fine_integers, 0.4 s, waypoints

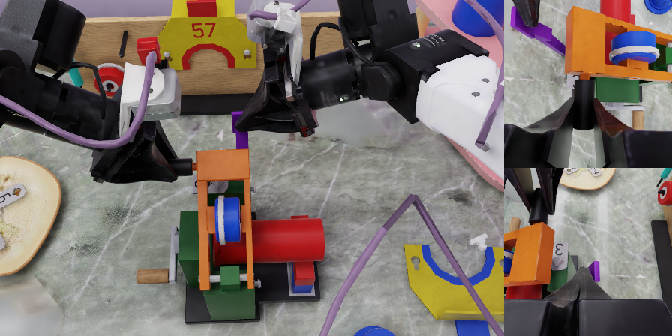R 359 6 223, -4 94 -33, 100 5 0, 0. L 299 94 216, 3 -82 -58, -100 -5 2, 20. Camera 5 -10 706, 51 1 -86, 1 -100 -1
35871,570,22274,-14103,-14782,-10075,0,29926,9431,21622,16930,-16024,8579,2039

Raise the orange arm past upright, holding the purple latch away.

34382,753,22355,-14051,-14835,-10114,0,23739,9576,27364,17360,-16177,8952,856
